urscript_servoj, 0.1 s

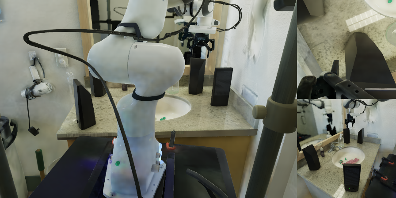R joints -7 42 -16 -69 13 111 -13, 718 -218 233, 2 2 -100, 20 98 3, 87. Camera -564 -122 526, 90 14 -40, 15 -99 0
servoj([-0.1175, 0.7336, -0.2775, -1.2120, 0.2202, 1.9361, -0.2199])
rq_move(1)

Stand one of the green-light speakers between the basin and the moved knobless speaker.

servoj([-0.1029, 0.7990, -0.2897, -1.0990, 0.2101, 1.8620, -0.1206])
rq_move(0)
